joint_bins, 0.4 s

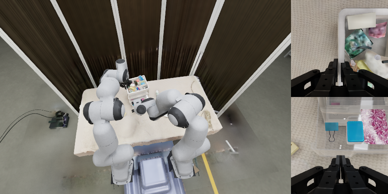R joints 15 12 19 -138 -83 166 53, 440 89 114, 50 12 -86, 23 -97 0, 1. L joints 6 17 -13 -105 4 121 -68, 624 182 227, 0 1 -100, 25 -97 -1, 5. Camera -195 40 1248, 56 -3 -83, -8 -100 -2

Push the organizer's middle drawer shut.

125 143 128 148 144 125 106 0 128 128 128 128 128 128 128 0
